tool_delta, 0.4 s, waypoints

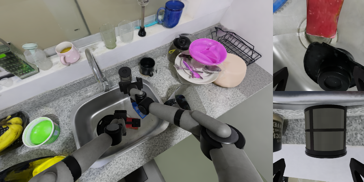R -52 585 383, -21 42 88, -97 0 -23, 88. L -99 679 142, -2 97 23, -1 23 -97, 88. Camera 833, -1 89 46, 100 1 0

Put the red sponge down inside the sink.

R498497494502500501501 L495499492499501499501
